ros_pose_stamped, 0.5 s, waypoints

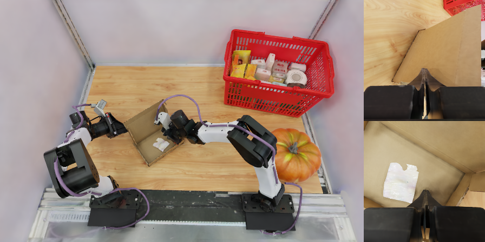R 284 105 21, 28 68 -68, 93 -37 1, 0. L 280 271 117, 59 -72 -36, -18 -55 81, 0. Camera -164 17 952, 50 3 -87, 3 -100 -2
right_pose: {position: {x: 0.2838, y: 0.1053, z: 0.0205}, orientation: {x: -0.757, y: -0.517, z: -0.334, w: 0.220}}
right_gripper: {position: 0.0000}
left_pose: {position: {x: 0.2801, y: 0.2711, z: 0.1172}, orientation: {x: 0.822, y: 0.074, z: 0.318, w: 0.467}}
left_gripper: {position: 0.0000}

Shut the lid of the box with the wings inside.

right_pose: {position: {x: 0.2777, y: 0.0986, z: 0.0089}, orientation: {x: -0.766, y: -0.519, z: -0.313, w: 0.214}}
left_pose: {position: {x: 0.2777, y: 0.2681, z: 0.1115}, orientation: {x: 0.833, y: 0.075, z: 0.308, w: 0.455}}
